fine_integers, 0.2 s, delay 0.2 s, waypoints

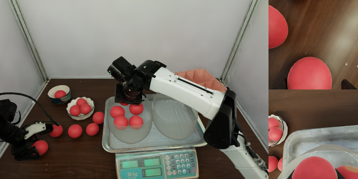R 362 49 171, 51 24 -83, 8 -97 -23, 49. L 217 400 40, 13 -31 -94, -88 -47 4, 79. Camera -162 14 657, 77 -1 -64, -1 -100 0
36206,4900,17131,-27867,-153,-7768,4882,21720,40044,4005,24961,-14946,3994,7869

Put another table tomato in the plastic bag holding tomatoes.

36431,4474,16844,-27952,-380,-7693,4652,22682,39691,3070,25177,-14887,4288,7942
